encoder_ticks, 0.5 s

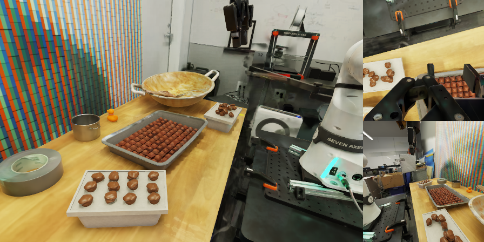R joints -2 -30 9 -136 3 93 17, 327 51 378, -22 -6 -97, 18 98 -10, 40. Camera 213 680 414, 35 -83 -43, -90 -43 9
2029,1702,2155,505,2080,3107,2237,40

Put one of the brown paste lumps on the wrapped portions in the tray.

1991,1733,2098,402,2038,3297,2152,40
